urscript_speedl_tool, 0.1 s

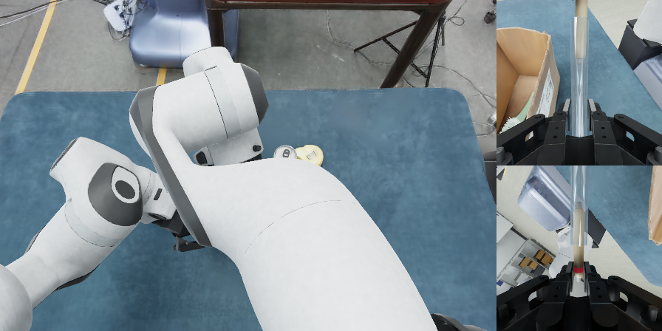R 39 604 113, 32 58 -75, 65 44 62, 12. L -57 696 137, 67 70 -23, -32 0 -95, 19. Camera 873, 1 92 39, 100 -1 0

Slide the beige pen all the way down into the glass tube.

speedl(in_tool([0.015, 0.000, 0.000, 0.00, 0.00, 0.00]), a=5) # right
rq_move(254) # right
speedl(in_tool([0.000, 0.000, 0.000, 0.00, 0.00, 0.00]), a=5) # left
rq_move(254) # left
